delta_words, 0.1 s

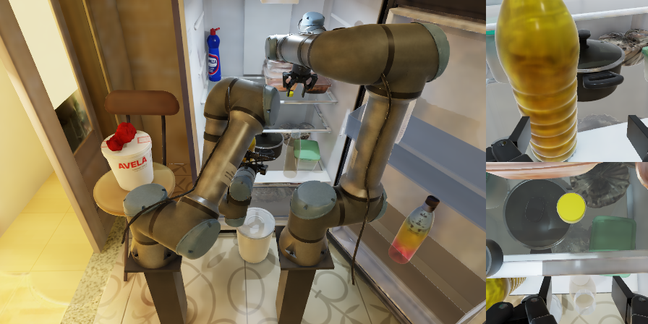R 230 495 1136, -4 97 23, 100 4 -1, 57. L 49 750 997, 15 32 94, 98 4 -17, 88. Camera 878, 1 60 80, 100 -2 0

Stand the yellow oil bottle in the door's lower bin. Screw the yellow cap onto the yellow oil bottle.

R left 3 down 1 away 5 tipaway 0 close 1 L left 6 away 6 ccw 1 tipright 1
